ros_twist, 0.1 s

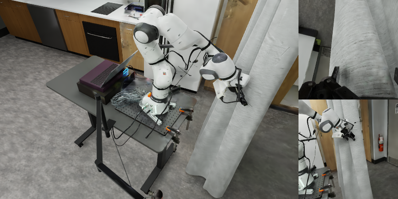R 95 -493 313, 31 -52 -80, 86 51 0, 88. Camera -857 -468 1075, 60 39 -70, 55 -84 0

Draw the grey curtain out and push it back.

twist: {linear: {x: -0.019, y: 0.023, z: 0.002}, angular: {x: 0.00, y: 0.00, z: 0.00}}
gripper: {position: 0.088}
